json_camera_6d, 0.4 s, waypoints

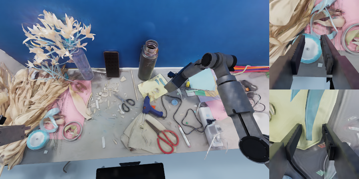R 198 -24 693, -19 25 95, 71 -63 31, 28. L -423 148 439, -9 16 98, 99 -5 10, 21. Camera 622, 6 -44 -90
{"right": {"position": [0.198, -0.024, 0.693], "rotation": [-0.677, -0.734, 0.062, 0.712, -0.631, 0.308], "gripper": 0.028}, "left": {"position": [-0.423, 0.148, 0.439], "rotation": [-0.062, -0.986, 0.155, 0.994, -0.047, 0.100], "gripper": 0.021}}

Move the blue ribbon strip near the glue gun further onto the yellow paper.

{"right": {"position": [0.199, -0.027, 0.688], "rotation": [-0.681, -0.730, 0.061, 0.709, -0.636, 0.303], "gripper": 0.026}, "left": {"position": [-0.423, 0.149, 0.439], "rotation": [-0.052, -0.987, 0.152, 0.995, -0.037, 0.096], "gripper": 0.020}}
